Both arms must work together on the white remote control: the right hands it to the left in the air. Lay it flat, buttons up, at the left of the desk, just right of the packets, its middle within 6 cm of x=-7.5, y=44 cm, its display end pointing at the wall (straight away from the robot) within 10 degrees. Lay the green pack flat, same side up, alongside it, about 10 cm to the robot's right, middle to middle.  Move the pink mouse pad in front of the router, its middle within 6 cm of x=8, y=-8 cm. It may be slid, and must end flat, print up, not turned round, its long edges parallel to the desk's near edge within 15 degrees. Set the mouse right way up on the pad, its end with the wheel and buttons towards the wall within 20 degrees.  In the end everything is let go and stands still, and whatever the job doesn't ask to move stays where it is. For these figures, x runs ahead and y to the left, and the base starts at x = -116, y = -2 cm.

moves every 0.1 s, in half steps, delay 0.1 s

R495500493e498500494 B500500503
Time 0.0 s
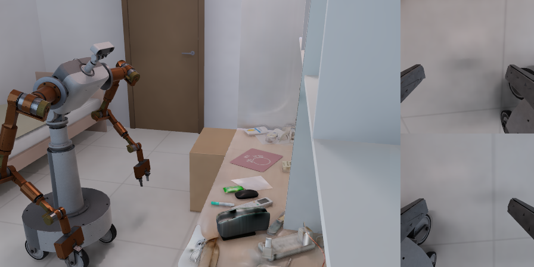C520 R337818637512599498465502406084e258702659 L397817848511599495466499406084e328693879

R487498473500502500500e491498478 L506498493
R468498444498502505500e484494457 L506498493
R450496414497502508500e476488436 L503498497
R434492388497502508500e466480417
R421482365497504508500e461468399
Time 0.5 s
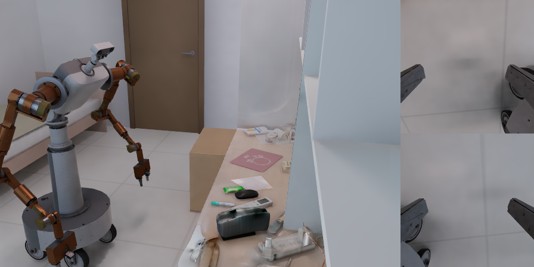C520 R327818623507600496464499407084e254699648 L397817848511599495466499406084e328693879

R415468344495504510500e460458385
R413452328494502513500e464446372
R419434315494502511500e466430361
R428416307494502511500e474414354
R444396303494500511500e485400349
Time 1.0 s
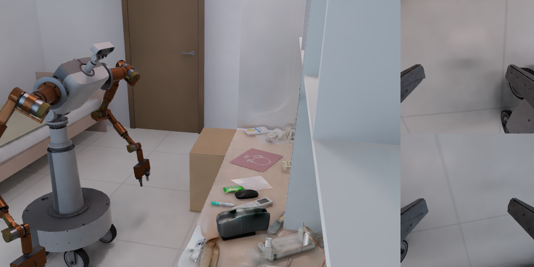C520 R303807579496600492461491408084e245685616 L397817848511599495466499406084e328693879

R464376306493500509500e500384350
R489360314493498509500e516372352
R515348327495494508500e536364360
R546340345496492506500e555358370
R574338369498490505500e575354382
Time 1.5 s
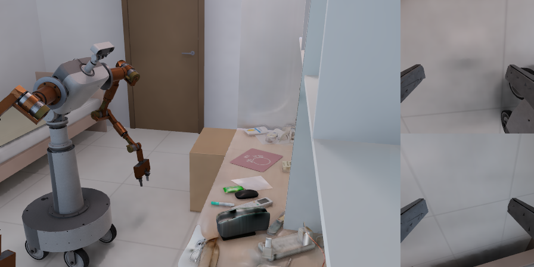C520 R297771529487598486464482409084e249653578 L397817848511599495466499406084e328693879

R601340395500488504500e595356395
R625348424501486504500e612362412
R641360455503484503500e625372429
R652376483506482504500e636384446
R659394512508482505500e642398463
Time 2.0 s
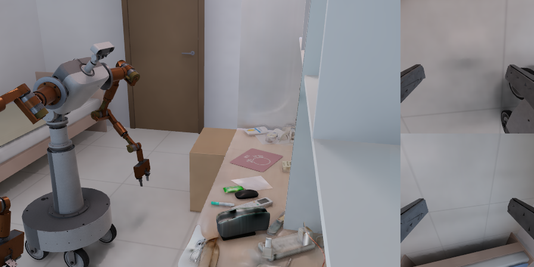C520 R323734507485598486473482405084e272619554 L397817848511599495466499406084e328693879

R659410535508482505500e643412477
R646434558511482506500e640428491
R648440568511482502500e634438503
R629458579512484504500e622454511
R610470580511484507500e611466516
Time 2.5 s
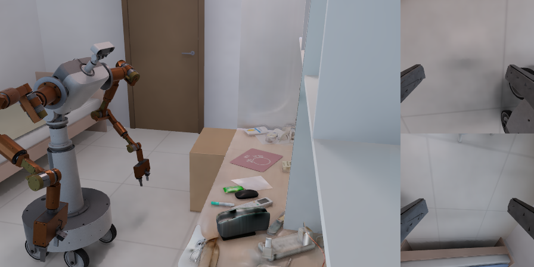C520 R365711516484598492490490401084e309597549 L397817849511599495466499406084e328693879

R589482576510486505500e593476518
R568488566510490503500e573482517
R547492551508494503500e552490514
R529496532503496503500e531496510
R509500514e512498504
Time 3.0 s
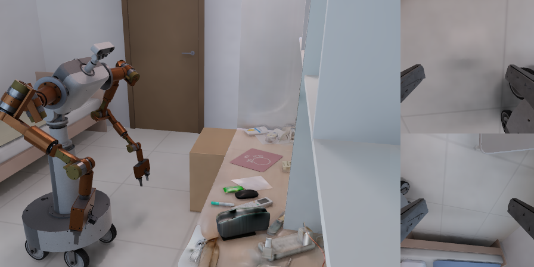C520 R387706535480598499502499400084e332591553 L396817849511599495466499406084e327693879

R502500506
R502500506
R502500506
R502500506
hold
L504502488e505504496
L510504452494500502500e514514486
L517506404484502504500e528528472
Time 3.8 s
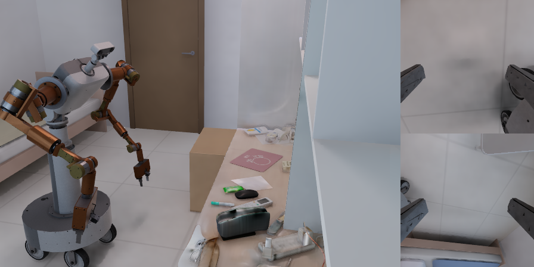C520 R388706536479598499502499400084e333591554 L397817847511599495466499406084e329695878

L527504355478504504500e542538458
L534494312475504507500e558548444
L540480278471508509500e573554428
L543462251469512508500e585554414
L542440232469516508500e600550402
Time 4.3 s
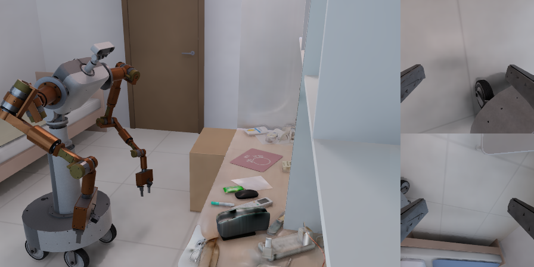C520 R388706536479598499502499400084e333591554 L405816799504596472462476411084e344705864

L535416224469522508500e613542391
L529392224469526508500e622530381
L520370236472530506500e629516370
L512352254477534502500e633498366
L503342276484538497500e636478363
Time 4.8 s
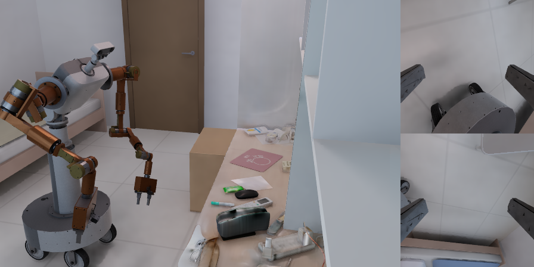C520 R388706536479598499502499400084e333591554 L411789727487585448447450432084e374713834

L499338306489540493500e636456361
L498340336494540489500e629438366
L499346366499538485500e622420371
L502354392504534481500e613404380
L510364419510530477500e601390389
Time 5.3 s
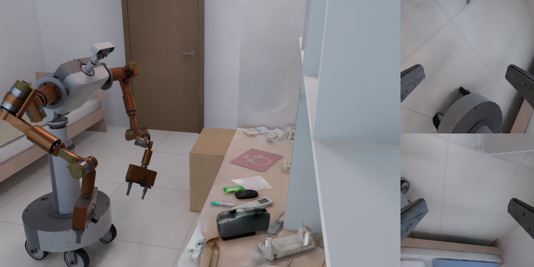C520 R388706536479598499502499400084e333591554 L410748682474583451423451459084e408698799

L520374439514526474500e588380398
L530382455514520474500e574376412
L537392469515516473500e560378426
L543400479515512471500e546380436
L544406486514506474500e537388450
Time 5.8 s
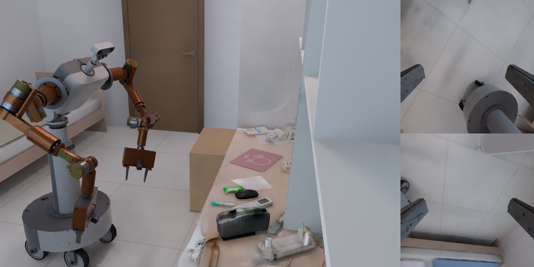C520 R388706536479598499502499400084e333591554 L415719669484593467408474471084e428670775

L542416493512502476500e527398458
L540428498511502479500e518414470
L533440498508500482500e512430476
L525456499504500488500e507450485
L515474499502500495500e503472492
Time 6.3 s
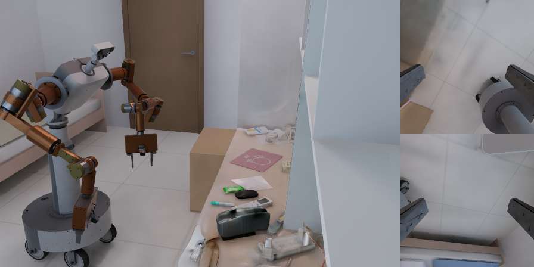C520 R388706536479598499502499400084e333591554 L425699667503597478404497472084e435645765

L506492500e500488496
hold
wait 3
B505501503
B510501507
B515502510
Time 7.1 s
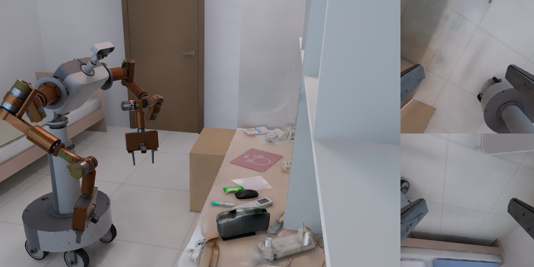C520 R388706536479598499502499400084e334591554 L427695667505598479404499472084e436641764

B518503511
B519504513
B519504513
B519504513
B519504513
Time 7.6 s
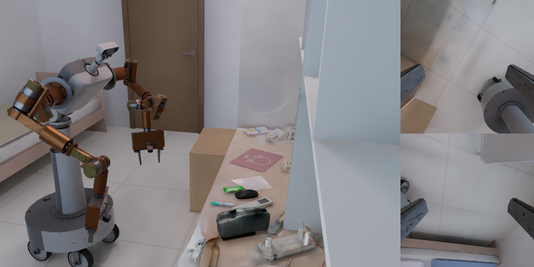C520 R400706537479598498505499400084e345591554 L435695670506598479405499469084e441641766

B519504513
B519504513
B518504513
B518504513
B518504513
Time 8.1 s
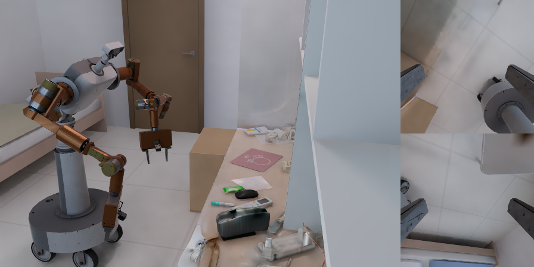C520 R413706540479598498508499400084e358591554 L445695673507598479406499466084e448641770

B519504514
B519505513
B519505513
B519504513
B519504513
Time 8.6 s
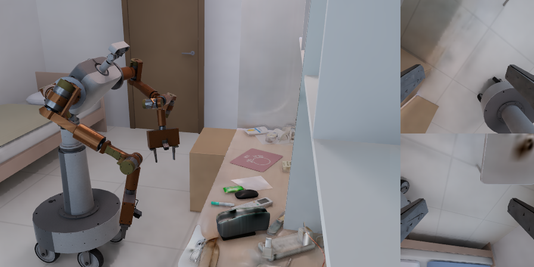C520 R427706543479598497511499401084e371591556 L454695677507598480407499463084e454641774

B519504514
B519504513
B519504513
B519504513
B519504513
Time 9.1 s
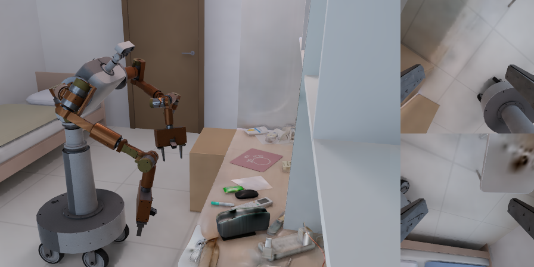C520 R440706546479598496514499401084e384591558 L463695682508598480408499460084e460641779

B519504513
B519504514
B519504514
B519504514
B519504513
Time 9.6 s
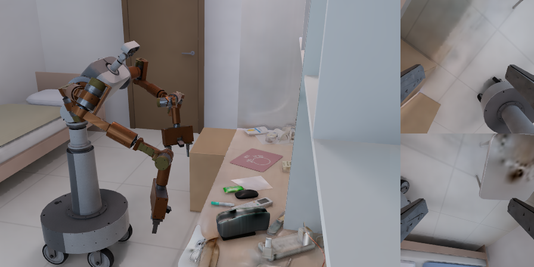C520 R453706550479598496518499402084e397591560 L472695686509598480410499457084e466641783

B519504513
B519504513
B519504513
B519504513
B519504513
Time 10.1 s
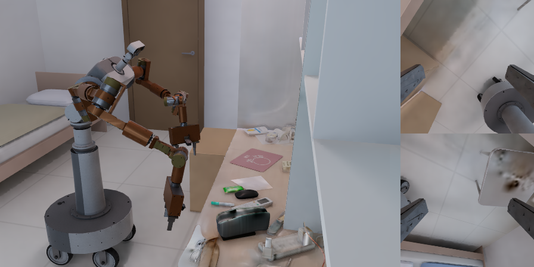C520 R467706555480598495521499402084e410591562 L481695691509598480411499455084e471641788

B518504513
B518504513
B518504514
B519504514
B519504513
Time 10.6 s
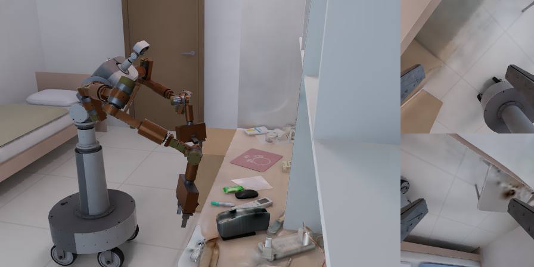C520 R479706560480598494524499403084e422591565 L489695697510598481412499452084e477641793

B519504513
B519504513
B519504513
B519504513
B519504513
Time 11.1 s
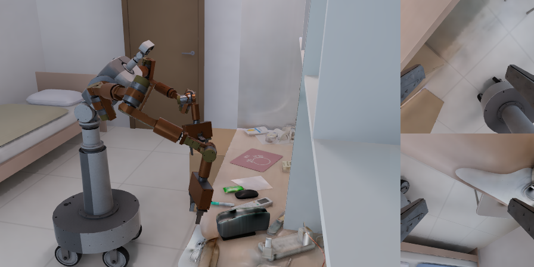C520 R492706565480598494527499404084e435591569 L498695702510598481414499449084e482641798

B519504513
B519504513
B519503513
B519503513
B519503513
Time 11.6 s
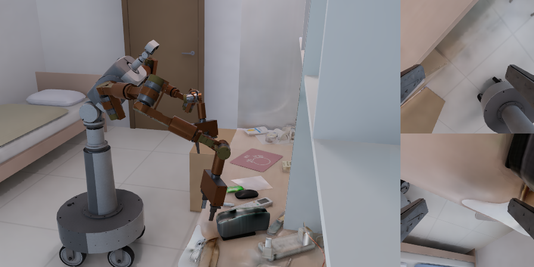C520 R505706570480598493530499405084e448591573 L506695708511598481416499446084e487641803

B519504513
B519504514
B519504514
B519504513
B519504513
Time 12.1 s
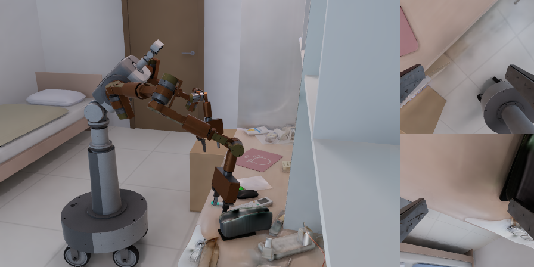C520 R517706576480598492533499405084e460591577 L514695714512598482418499443084e492641808

B519504513
B519504513
B519504513
B519504513
B519504513
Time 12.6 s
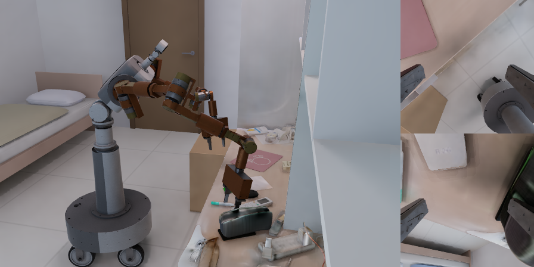C520 R529706583480598492536499407084e472591581 L522695720512598482419499441084e497641814

B519503513
B519503513
B519503513
B519504514
B519504513
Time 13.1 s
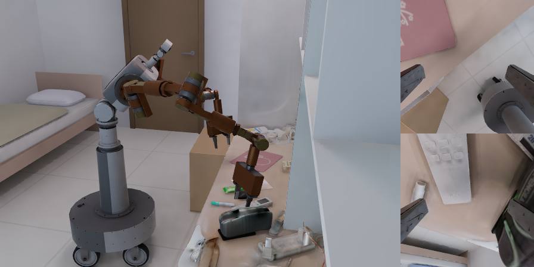C520 R541706589480598491539499408084e485591586 L530695726513598483421499438084e502641819

B519504513
B519504513
B519504513
B519504513
B519503514
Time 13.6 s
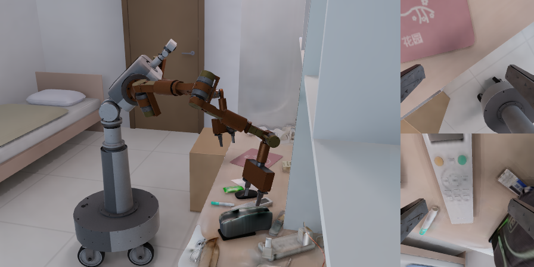C520 R552706596481598491541499409084e495591591 L536695732513598483423499436084e506641824

B519503514
B519503513
B519504513
B519504513
B519504513
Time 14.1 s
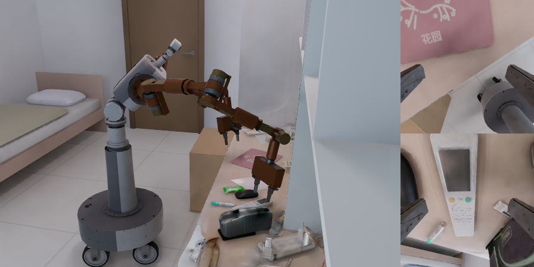C520 R565706604481598490544499410084e508591597 L544695740514598483425499433084e511641831

B514503510
B509502506
B505501503
hold
hold
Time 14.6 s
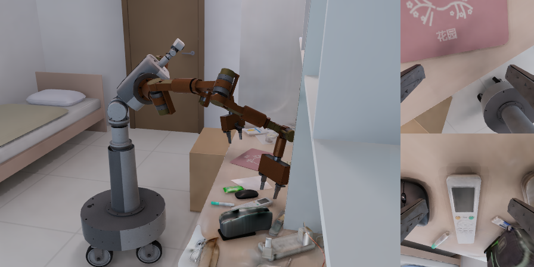C520 R573706610481598490547499411084e516591601 L549695745514598484427499432084e513641835

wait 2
R490508495500500500492
R479514492500498500492
R477514493500498500493
R479516494500500500495
R479516494
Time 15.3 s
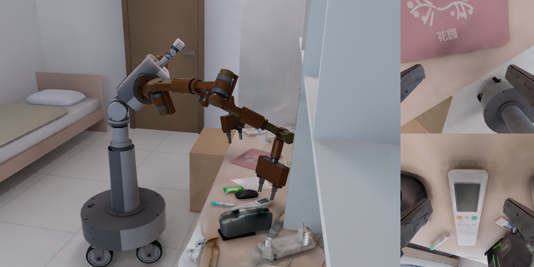C520 R570708610481598490548500412074e515591600 L549695745514598484427499432084e513641835

R483512494
R492516497
R498524498
R500528500
R500524500
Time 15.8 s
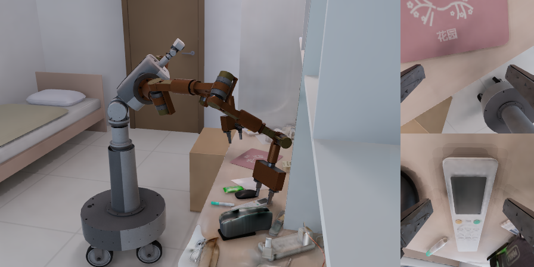C520 R567712609482598490548500412073e513593599 L549695745514598484427499432084e513641835

R498520500
R498520500
R500512500500500500492
R500502500500500500492
R500500500500500500485
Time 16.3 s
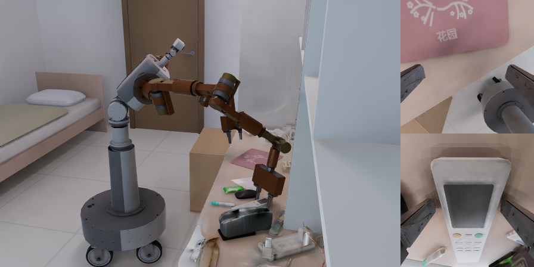C520 R566717608482598489548499412067e515594600 L549695745514598484427499432084e513641835

R500500500500500500485
R500500500500500500485
R500500498500500500485
R500502500500500500485
R500500500500500500492
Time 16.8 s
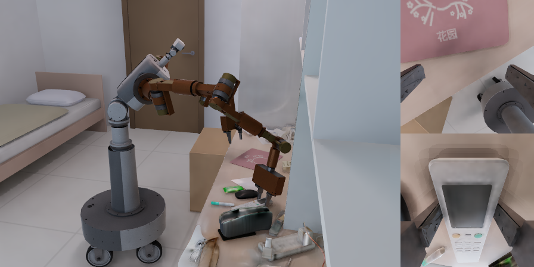C520 R566717608482598489548499412046e515594600 L549695745514598484427499432084e513641835

R500500500502500500492
R500488500500500500492
R498476498
R500472500
R502472500
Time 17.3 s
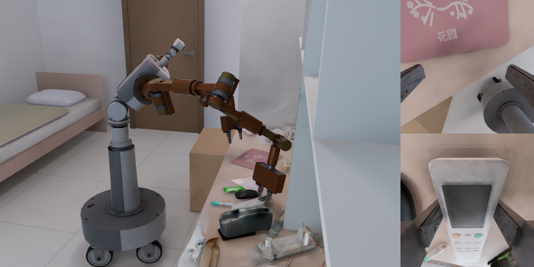C520 R567714609482598490548499412046e515593599 L549695745514598484427499432084e513641835

R502472500
R500474500
R500474500
R500474500
R500486500
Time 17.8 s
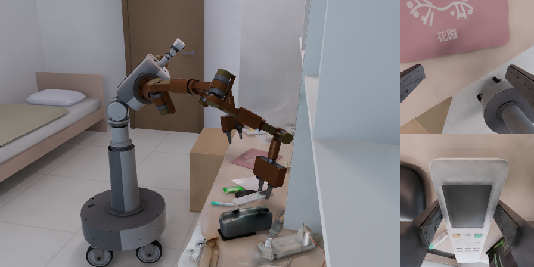C520 R567707609482598490548500412046e512591598 L549695745514598484427499432084e513641835

hold
hold
hold
R502500504e500500500
R506498515502504498490e506498505
R515498530502508496490e513492511
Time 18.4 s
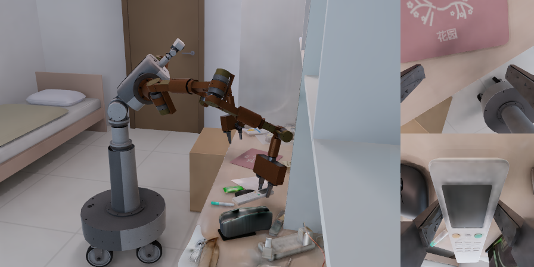C520 R567706609482598490547500412046e512590598 L549695745514598484427499432084e513641835

R519498544500512496490e522490520
R526494559500516496490e529486527
R529494571503518494490e533484534
R530494583503522494490e536480540
R528492595503524494490e540480546
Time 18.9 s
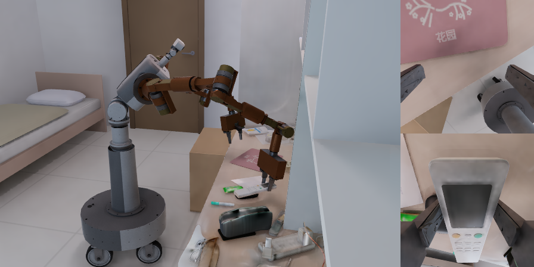C520 R573704623486599494533499405046e517587604 L549695745514598484427499432084e513641835

R528494603503526494490e541478552
R523494611502530496490e542478559
R518494616504532496490e544478563
R514496620504532498490e541478567
R508498621504534500490e541480573
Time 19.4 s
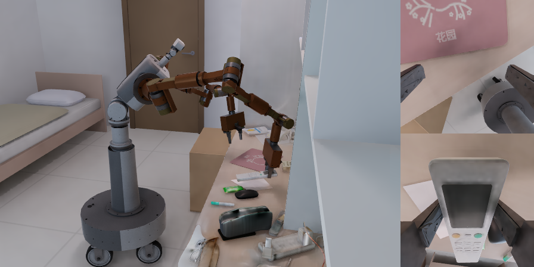C520 R579702653489599501503501400046e528581619 L549695745514598484427499432084e513641835

R502498623504536500490e537478574
R496500622504536502490e534480576
R490502620504536502490e530482577
R484502615502536504490e526484577
R481502609501536506490e525486575
